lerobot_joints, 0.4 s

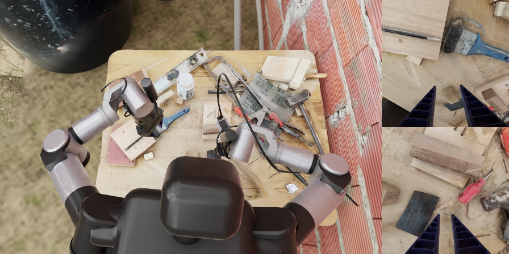R joints -53 -55 63 -119 -52 77 -44, 328 -140 82, 23 12 -97, 49 -87 1, 20. L joints -54 50 -44 -96 75 91 -20, 361 146 127, -7 -13 -99, 86 -51 1, 41. Camera 15 -2 1302, 30 1 -95, 7 -100 1
{"right_j1.pos": -53.2, "right_j2.pos": -55.1, "right_j3.pos": 62.6, "right_j4.pos": -119.4, "right_j5.pos": -52.0, "right_j6.pos": 77.0, "right_j7.pos": -43.7, "right_grip.pos": 19, "left_j1.pos": -54.3, "left_j2.pos": 50.0, "left_j3.pos": -43.7, "left_j4.pos": -96.2, "left_j5.pos": 75.4, "left_j6.pos": 91.3, "left_j7.pos": -20.4, "left_grip.pos": 40}

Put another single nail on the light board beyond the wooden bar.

{"right_j1.pos": -46.3, "right_j2.pos": -62.3, "right_j3.pos": 64.8, "right_j4.pos": -132.8, "right_j5.pos": -46.9, "right_j6.pos": 75.1, "right_j7.pos": -47.0, "right_grip.pos": 21, "left_j1.pos": -54.3, "left_j2.pos": 50.0, "left_j3.pos": -43.7, "left_j4.pos": -96.2, "left_j5.pos": 75.4, "left_j6.pos": 91.3, "left_j7.pos": -20.4, "left_grip.pos": 40}
